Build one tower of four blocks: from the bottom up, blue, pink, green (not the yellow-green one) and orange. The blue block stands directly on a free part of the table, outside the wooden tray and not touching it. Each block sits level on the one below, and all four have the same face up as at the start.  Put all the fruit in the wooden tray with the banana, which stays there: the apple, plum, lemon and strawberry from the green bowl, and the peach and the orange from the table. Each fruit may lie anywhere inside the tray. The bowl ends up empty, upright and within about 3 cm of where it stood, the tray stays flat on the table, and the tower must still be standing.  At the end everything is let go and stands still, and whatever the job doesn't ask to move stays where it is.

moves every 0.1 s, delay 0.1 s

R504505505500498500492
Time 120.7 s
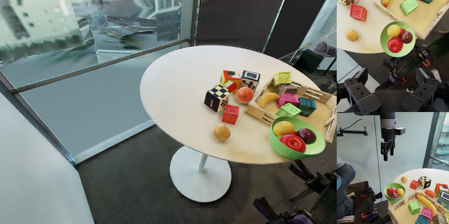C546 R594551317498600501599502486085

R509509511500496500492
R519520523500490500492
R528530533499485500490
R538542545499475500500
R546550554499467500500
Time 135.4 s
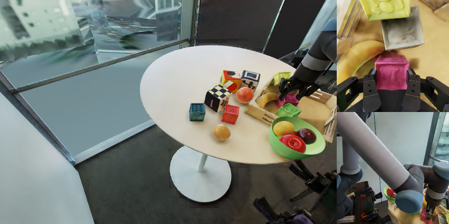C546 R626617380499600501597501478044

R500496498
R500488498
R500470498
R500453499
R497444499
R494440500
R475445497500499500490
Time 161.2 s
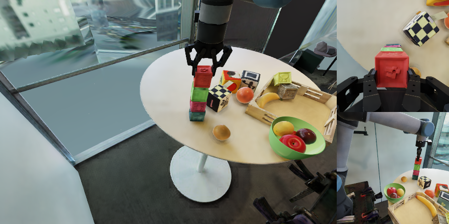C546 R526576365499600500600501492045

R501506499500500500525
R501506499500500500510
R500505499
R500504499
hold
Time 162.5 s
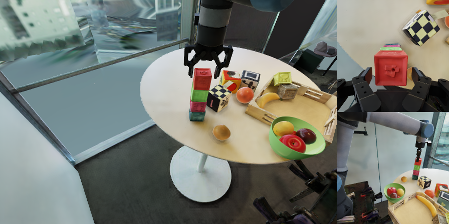C546 R526577365499600500600501492070

R507453491500503500514
R513456484500504500514
R524475471501507500505
R533493461501510500500
R540514454501513500500
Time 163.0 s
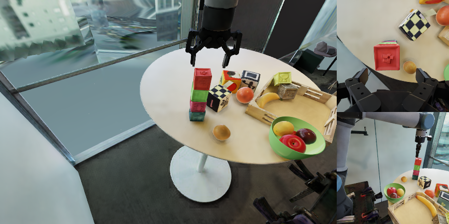C546 R529567361500600499599500488084

R543531450501515500500
R541546453501516501500
R537556456501517501500
R531566464501517501500
R525573470500516501500
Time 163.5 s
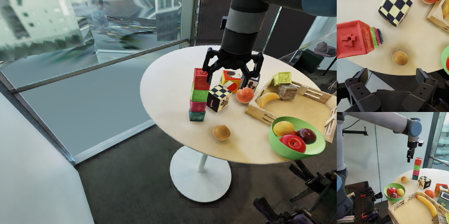C546 R542579346500600500596500471084

R518571479500514500500
R513567485500512500500
R508554491500509500500
R505543495500506500500
R503528498500504500500
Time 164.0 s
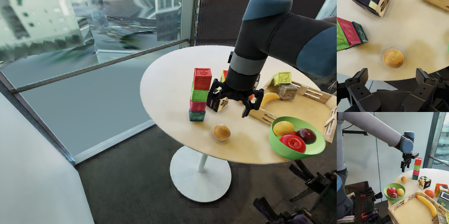C546 R546599341500600500591500459084

R502517499
R501509500
R501504500
hold
hold
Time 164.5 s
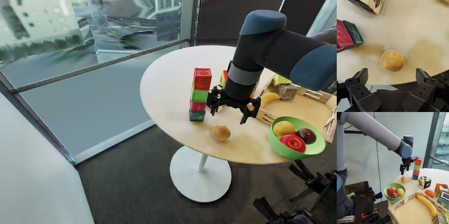C546 R546603341500600500591500458084

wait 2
R501509500
R501519500
R501527500
R500533500
R500534500
R500533500
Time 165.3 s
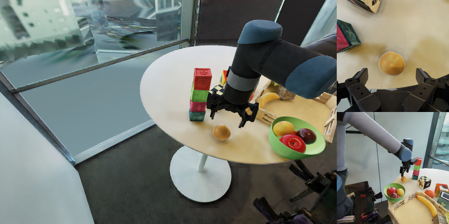C546 R547609341500600500590500457084

R500532500
R500531500
R500528500
R500525500
R500518500500499500460
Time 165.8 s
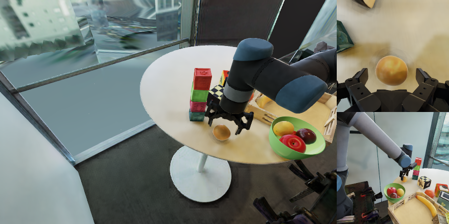C546 R547619341500600500590500457084

R500511500500499500460
R500506500500499500460
R500503500
R500501500500500500460
R500501500500500500460
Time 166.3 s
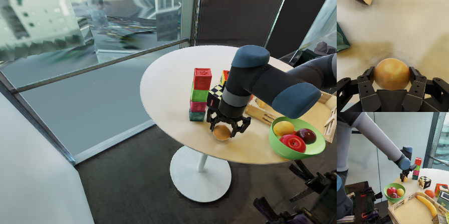C546 R547622341500600500591500458057

R500498499500500500460
R500498499500500500460
R500499499500500500460
R500499499
R500490499
R500481499
R504466500
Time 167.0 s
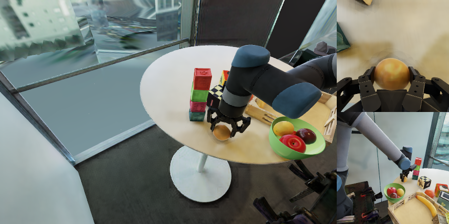C546 R547621341500600499591500458056

R507453503501498500490
R519447508
R529446512501497501490
R548450519501495501490
R562455525501494501490
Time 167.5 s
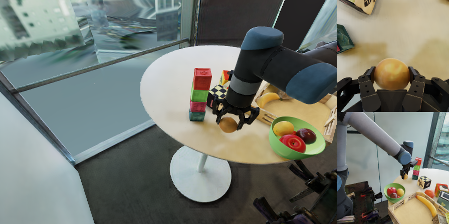C546 R551610342500600499591500459056

R579464531501493500490
R590472534500492500490
R599480537500491500490
R605487538500490500490
R608492539500489500490
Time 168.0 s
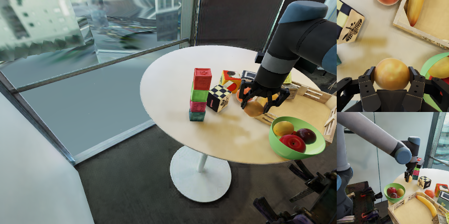C546 R578600353500600499594500467056

R610495539501489500490
R611497539501489500490
R611499540501489500490
R611499540501489500490
R611500540500489500490
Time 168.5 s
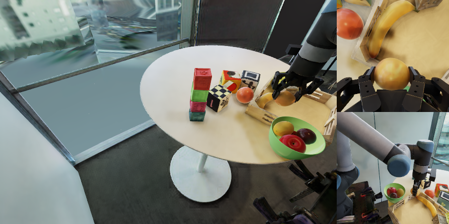C546 R607600363499600500597501476056

R610504541500489500490
R609507541500490500490
R600515537500491500490
R591521534500493500490
R572531527501494500490
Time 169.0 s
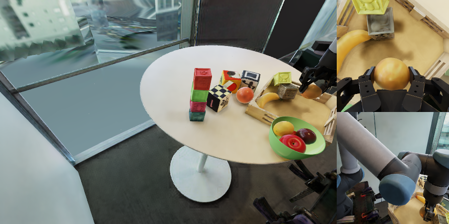C546 R639602375499600499599501487056

R555538521501495500490
R536541514501497500490
R521541509
R511534506
R505528503
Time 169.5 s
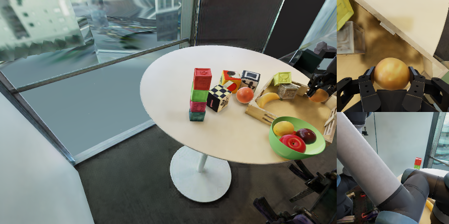C546 R655614381499600500600501491056

R502519502500499500516
R501512501500499500516
R500507501500500500516
R500503500500500500516
R500501500500500500515
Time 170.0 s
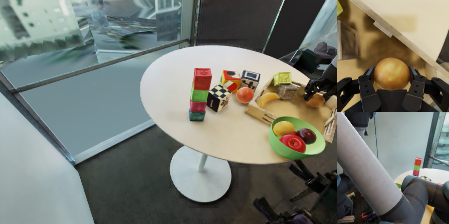C546 R656619382499600500600501491071

hold
hold
hold
hold
hold
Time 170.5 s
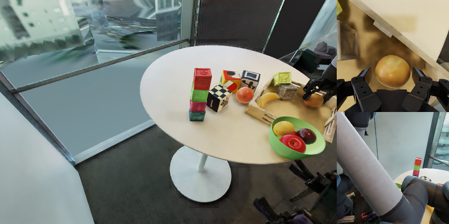C546 R656619381499600500600501491071

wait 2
R500492500
R500483500
R496471501500499500511
R492461502500498500511
R474458505501496500511
R457459507501493500511
R434466510501490500500
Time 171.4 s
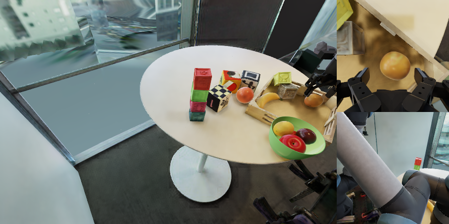C546 R652611381499600499600501493082

R417473513501486500500
R405479514501483500500
R397484515501481500500
R393487515501480500500
R391490514501480500500
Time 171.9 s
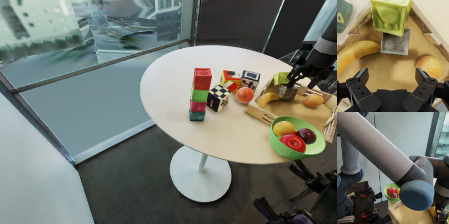C546 R627604385499600499600501510082

R393491514501481500500
R396492513500482500500
R407493512500485500500
R417494510500488500500
R435495508500491500500
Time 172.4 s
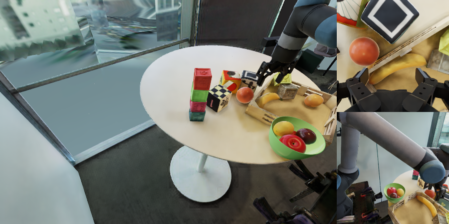C546 R599603389499600499596501526082

R450496506500494500500
R467497505500496500500
R480498503
R489499502
R494499502
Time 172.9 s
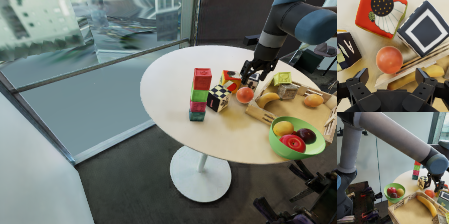C546 R585602390499600499594501533082

R497499501
R498499501
R498499501
hold
hold
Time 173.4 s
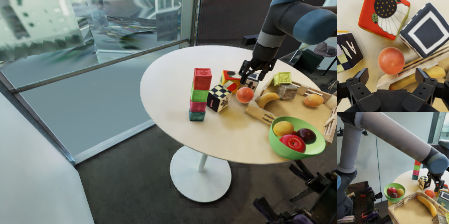C546 R584602390499600499594501533082

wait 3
R500507500
R500515500
R500522500
R500528499
R500529499
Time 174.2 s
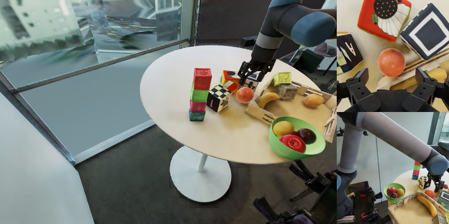C546 R584605391499600499594501533082

R500529498
R500529498
R500529498
R500528498
R500528498
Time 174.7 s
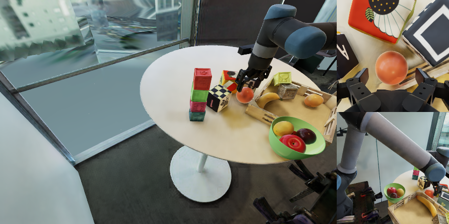C546 R584613391499600499594501533082

R500525498
R500522498
R500516498500500500460
R500511498500500500460
R500507498500500500460
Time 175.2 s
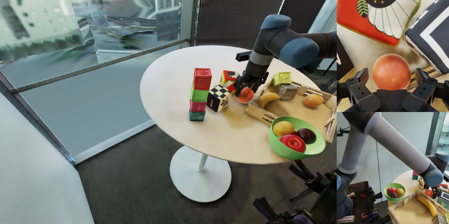C546 R584619391499600499594501533082

R501505498
R501503498500500500460
R501503498500500500460
R501502498500500500460
R501502498500500500460
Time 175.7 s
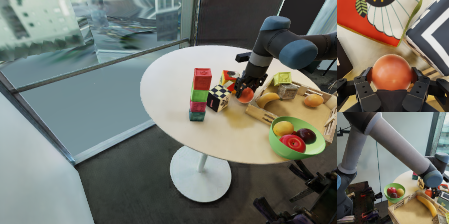C546 R584619391499600500594501533066

R501502498
R501502498
R501493498
R501484498
R501467498
R501450499
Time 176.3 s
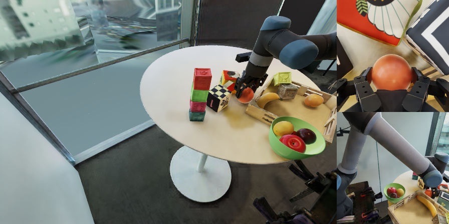C546 R584618390499600499594501533066

R508443497
R514440494
R532447488
R547455481
R567467473
